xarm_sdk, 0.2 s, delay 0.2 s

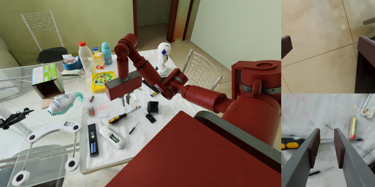R 477 -307 63, 9 -1 -100, -17 -99 0, 20. L 196 435 -409, 25 0 -97, 0 -100 0, 94. Base. Head -46 45. Camera 95 -42 585, 51 -50 -70, -71 -71 -1
right.set_servo_cartesian([476.8, -307.1, 63.2, -179.9, -5.0, -9.9])
right.set_gripper_position(177)
left.set_servo_cartesian([196.1, 434.7, -408.6, -180.0, -14.2, -0.2])
left.set_gripper_position(850)
base.move(0.0, 0.0, 0.0)
head.move(-45.8, 44.6)

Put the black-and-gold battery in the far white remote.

right.set_servo_cartesian([475.8, -331.0, 63.1, -179.9, -5.5, -8.5])
right.set_gripper_position(160)
left.set_servo_cartesian([196.2, 434.6, -408.5, -180.0, -14.2, -0.2])
base.move(-0.1, 0.0, 0.0)
